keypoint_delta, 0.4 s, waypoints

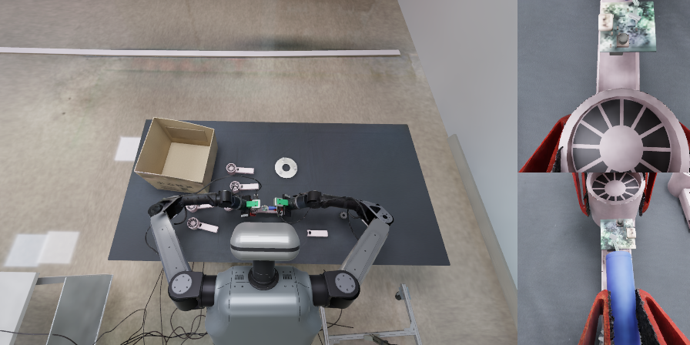R 108 1120 275, -71 71 1, 2 1 100, 19. L -8 1157 278, 57 82 0, 0 0 -100, 57. Camera 1246, 1 92 39, 100 -2 0

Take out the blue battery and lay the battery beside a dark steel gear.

R500499500501500519500499482 L408512410505498560494499478
